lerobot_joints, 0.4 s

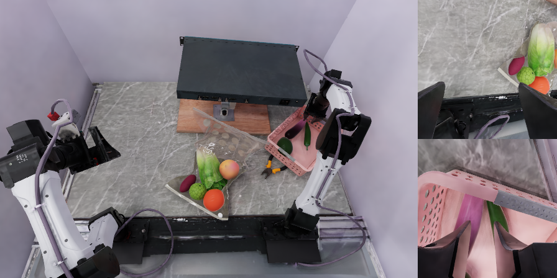R joints -20 130 113 -54 3 8, 456 -473 71, 29 -15 -95, -48 -88 -1, 28. L joints 30 52 70 -78 33 6, 175 304 260, 64 -27 -72, 11 -90 43, 88. Camera -122 9 855, 52 -3 -86, -2 -100 2
{"right_j1.pos": -19.8, "right_j2.pos": 130.3, "right_j3.pos": 112.6, "right_j4.pos": -53.9, "right_j5.pos": 2.6, "right_j6.pos": 8.2, "right_grip.pos": 32, "left_j1.pos": 30.5, "left_j2.pos": 52.0, "left_j3.pos": 69.9, "left_j4.pos": -78.4, "left_j5.pos": 33.5, "left_j6.pos": 5.8, "left_grip.pos": 99}

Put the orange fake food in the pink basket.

{"right_j1.pos": -20.1, "right_j2.pos": 126.2, "right_j3.pos": 117.5, "right_j4.pos": -62.5, "right_j5.pos": 2.2, "right_j6.pos": 6.8, "right_grip.pos": 33, "left_j1.pos": 30.5, "left_j2.pos": 52.0, "left_j3.pos": 69.9, "left_j4.pos": -78.4, "left_j5.pos": 33.5, "left_j6.pos": 5.8, "left_grip.pos": 100}
